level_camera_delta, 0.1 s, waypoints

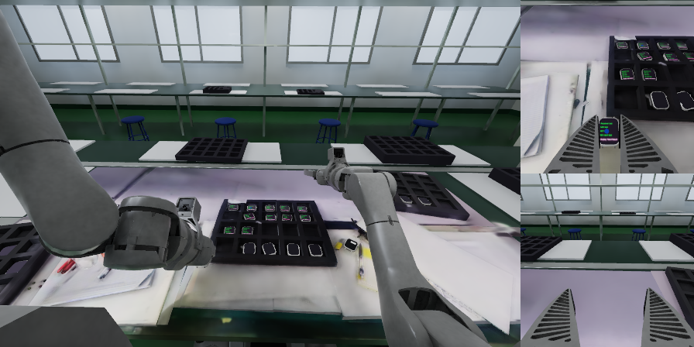R 254 435 755, 1 43 90, 100 -1 0, 119. L -153 479 383, -1 83 56, 100 1 1, 34. Base. Camera 553, 0 51 86, 100 -1 0

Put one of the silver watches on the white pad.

R500500500 L503520487500500500496 B499500500
